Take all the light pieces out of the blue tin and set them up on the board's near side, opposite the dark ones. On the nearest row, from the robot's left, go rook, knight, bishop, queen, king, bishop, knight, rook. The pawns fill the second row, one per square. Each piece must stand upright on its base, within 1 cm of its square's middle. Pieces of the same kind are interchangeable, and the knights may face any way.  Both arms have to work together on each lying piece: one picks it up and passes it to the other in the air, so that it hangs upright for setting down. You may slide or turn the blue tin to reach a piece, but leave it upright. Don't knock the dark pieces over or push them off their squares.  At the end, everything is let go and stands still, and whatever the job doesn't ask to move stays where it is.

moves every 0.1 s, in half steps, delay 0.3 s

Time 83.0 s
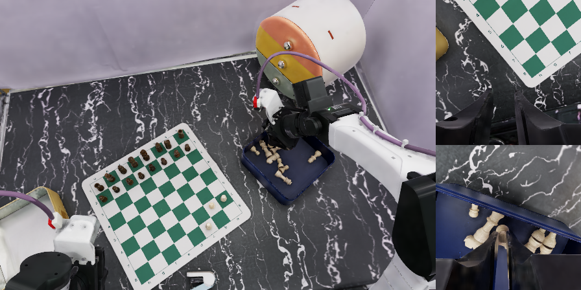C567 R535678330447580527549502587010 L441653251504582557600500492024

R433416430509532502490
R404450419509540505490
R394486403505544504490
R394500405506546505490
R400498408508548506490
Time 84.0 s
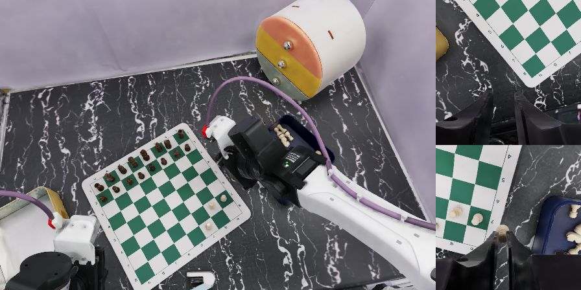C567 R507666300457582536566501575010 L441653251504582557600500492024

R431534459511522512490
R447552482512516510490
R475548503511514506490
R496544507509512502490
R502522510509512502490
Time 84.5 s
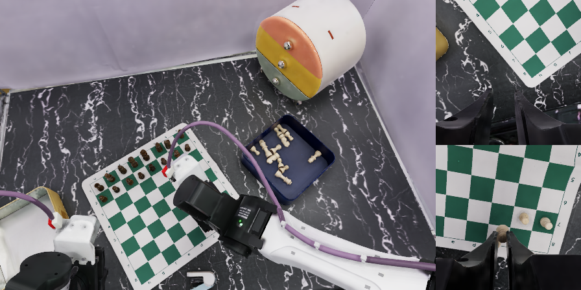C567 R489669281458581542572502569010 L441653251504582557600500492024

R501508508509510505490
R498500509509508505490
R498498509509508505490
R498498509507508504490
R499498507509508502490
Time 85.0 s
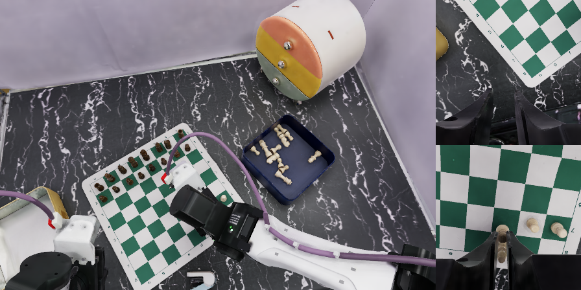C567 R488676281460581543574501567010 L441653251504582557600500492024

R501498506509506502490
R500498503506504502490
hold
R497494503
R496492502
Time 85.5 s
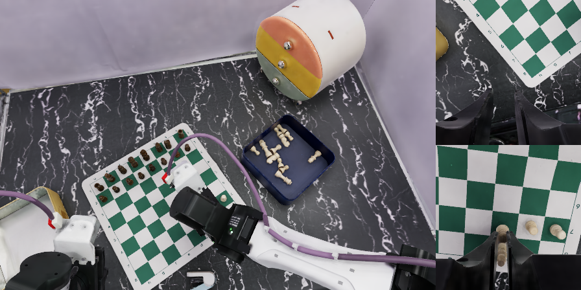C567 R488677281461579546576500565010 L441653251504582557600500492024

R497494500
R498494499
R498496499
R496500502503500503490
R493504505506500502490
R496514502507500501490
R501526498504498498490
R505526497
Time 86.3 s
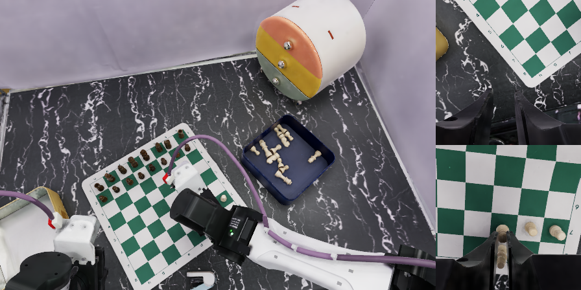C567 R487677282460578548577499564010 L441653251504582557600500492024

R504520498
R502514501
R502514501
R503514500
R503514500
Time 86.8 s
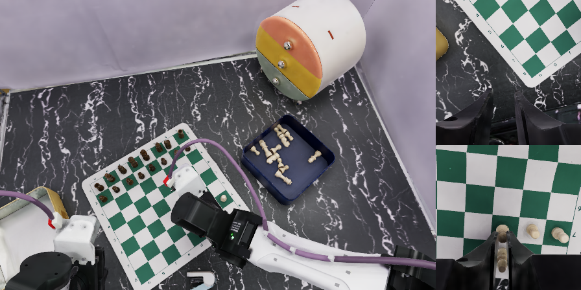C567 R487678282459577550576499564010 L441653251504582557600500492024

R503518500
R502520501
R503520500
R503518500
R503512500
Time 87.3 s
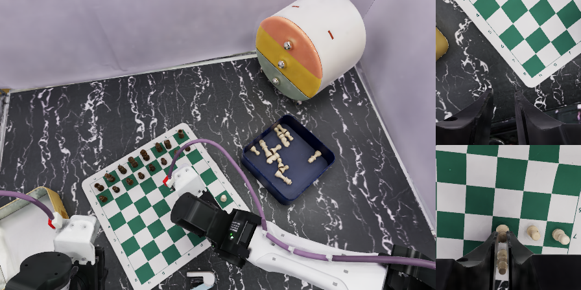C567 R487679282459577550577499564010 L441653251504582557600500492024

R503508500
R503506500
R503504500
R503504500501500498514
R503504500501500498513
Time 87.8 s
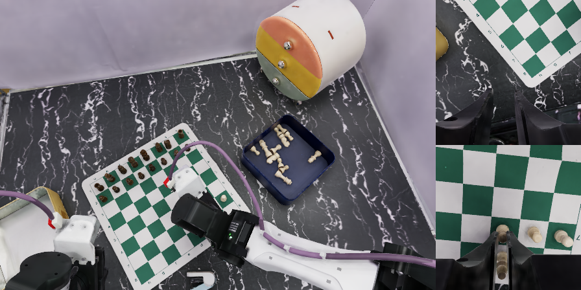C567 R487681282460577549577499564010 L441653251504582557600500492024

R503504500500500497512
hold
hold
hold
hold
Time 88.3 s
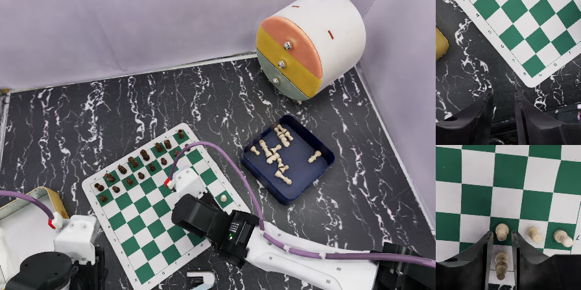C567 R487681282460577550577498564022 L441653251504582557600500492024

R501490498500500497500
R504480498498500496500
R514460499492506494500
R520436504487512494500
R534422512473530504500
R550420518462548515500
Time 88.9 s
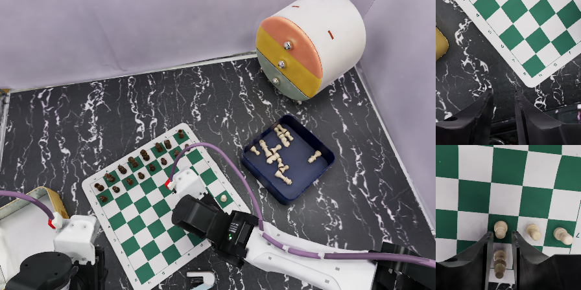C567 R489682281462579549576497564022 L441653251504582557600500492024

R577434527451568522500
R588444531447582524500
R591456531445588522515
R592460529448590519515
R594460530453592516511
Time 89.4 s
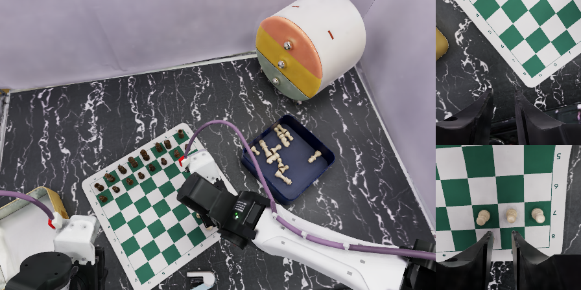C567 R496675285472586543588505546022 L441653251504582557600500492024

R597458530457592514500
R597458530463594511500
R597460530464596509500
R597462530468598505500
R598466529469600503500
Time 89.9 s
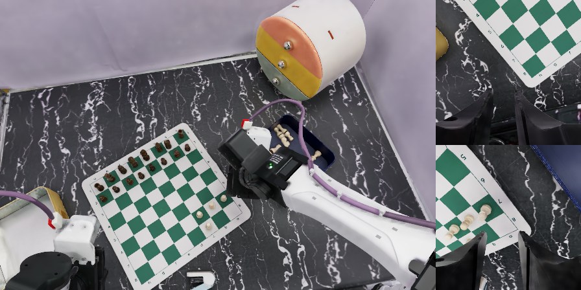C567 R515672294488594531598515490037 L441653251504582557600500492024

R601474528471600497500
R605484527472602493500
R602488537478600492500
R598488547488600490500
R584504540492578491500
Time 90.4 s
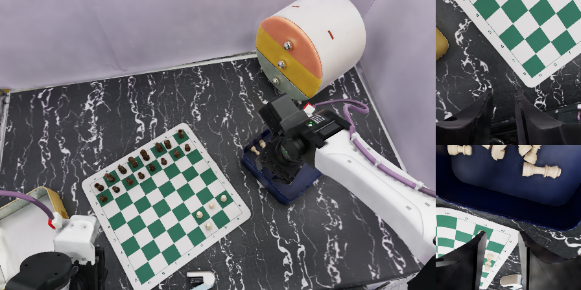C567 R533667304502598520576512436037 L441653251504582557600500492024

R568522527492560491500
R544548513494536495500
R525564510497524497500
R518562497494516498500
R519552490493512496500
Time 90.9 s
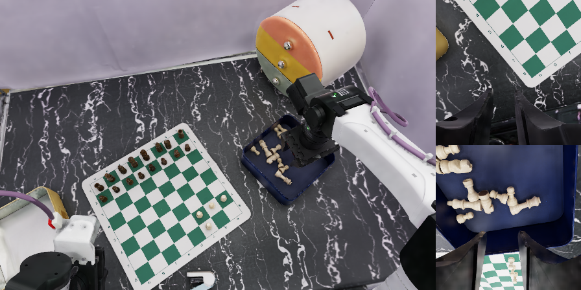C567 R547669314513599511538505408037 L441653251504582557600500492024

R518530491494510498500
R516514493497510497500
R516506493497510497500
R516504493495508496500
R516504490494508498500
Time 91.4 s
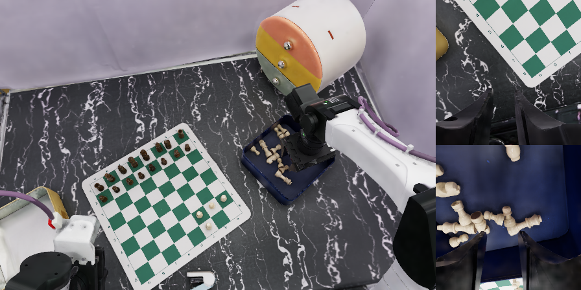C567 R548677314514599509536503407037 L441653251504582557600500492024

R517504488494508498500
R516504490494508498500
R515504489494506498500
R509502489494504498500
R505500491
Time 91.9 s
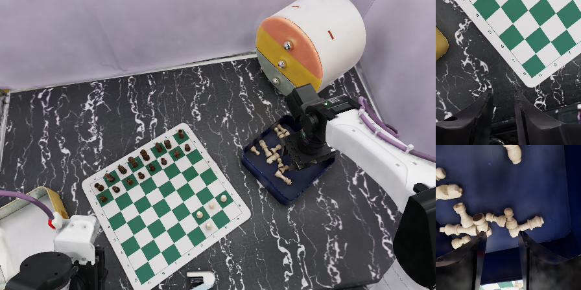C567 R548678314515599509534504406037 L441653251504582557600500492024

R501500493
hold
hold
hold
R497500503
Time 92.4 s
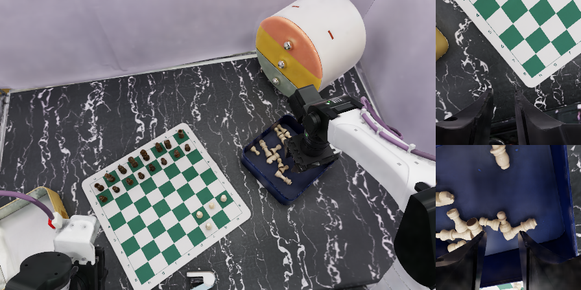C567 R550678312516599506532501405037 L441653251504582557600500492024

R497498503
R497498503
R497498503
R497498503
R497498503
R498506506503500503500
R499512507504504501500
R500520503502504501500
R503528497
R504526495
R503518497
R500510503
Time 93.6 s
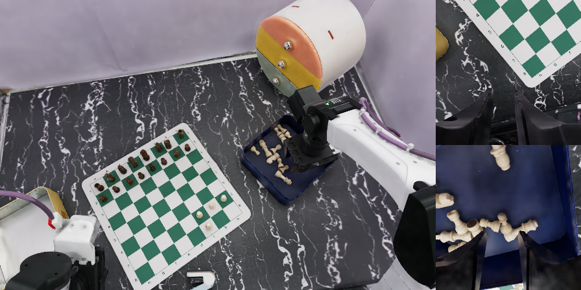C567 R550679312516599506531501405037 L441653251504582557600500492024

R500506503
R500506503
R502506501
R502506501
R501504498
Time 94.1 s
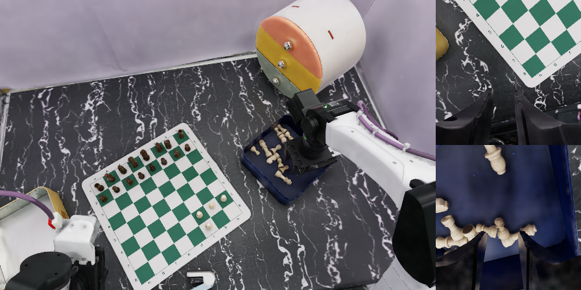C567 R550681312516599505531500405037 L441653251504582557600500492024

R500506503
R499510504
R499520507
R496530507502500501500
R499530502500500500500
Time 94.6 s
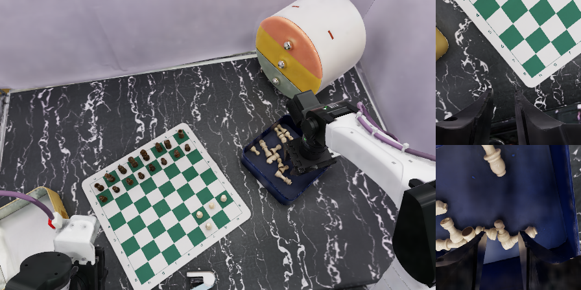C567 R550682312516599506530501405037 L441653251504582557600500492024

R501524496498500499500
R501512498
R500504500
hold
hold
